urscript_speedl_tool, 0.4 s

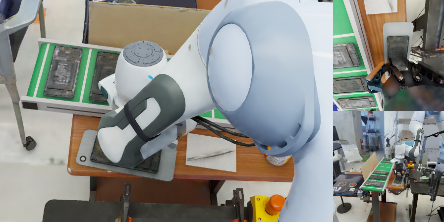R 38 864 468, 0 100 0, -13 0 -99, 47. Camera 893, 13 82 56, 99 -15 0

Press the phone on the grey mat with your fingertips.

speedl(in_tool([0.001, 0.000, 0.000, 0.00, 0.00, 0.00]), a=5)
rq_move(255)
